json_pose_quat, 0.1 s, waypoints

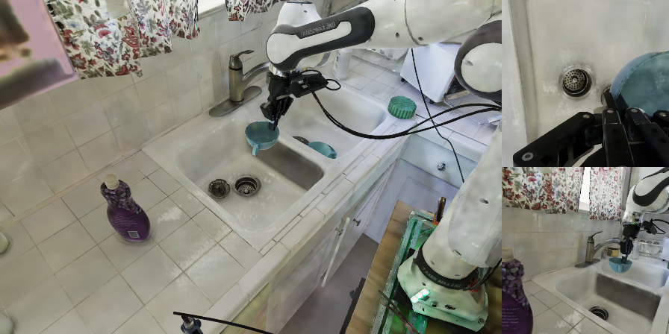R 551 -117 131, 4 21 -98, 21 96 21, 5. Camera 206 568 761, 36 -58 -73, -85 -52 0
{"arm": {"position": [0.551, -0.117, 0.131], "rotation": [0.007, 0.105, 0.989, 0.107], "gripper": 0.005}}

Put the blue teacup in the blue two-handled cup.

{"arm": {"position": [0.533, -0.163, 0.131], "rotation": [0.010, 0.106, 0.989, 0.107], "gripper": 0.000}}
